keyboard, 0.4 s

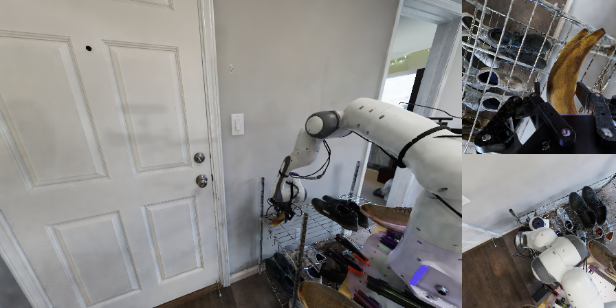R 313 690 816, -9 99 11, -63 -14 76, 55. Camera 516, -1 27 96, 100 4 0

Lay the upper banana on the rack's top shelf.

> x19
